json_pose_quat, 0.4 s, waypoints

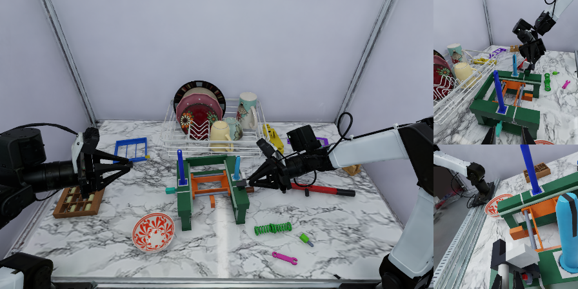R 253 -101 147, -24 94 -24, 90 12 -41, 9. L 202 221 259, 43 -88 -19, -90 -42 -7, 24. Camera -186 11 652, 77 -1 -64, 0 -100 2
{"right": {"position": [0.253, -0.101, 0.147], "rotation": [0.556, -0.607, -0.502, -0.264], "gripper": 0.009}, "left": {"position": [0.202, 0.221, 0.259], "rotation": [0.319, 0.639, -0.433, 0.549], "gripper": 0.024}}

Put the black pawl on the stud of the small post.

{"right": {"position": [0.249, -0.103, 0.145], "rotation": [0.521, -0.575, -0.543, -0.320], "gripper": 0.000}, "left": {"position": [0.202, 0.221, 0.258]}}
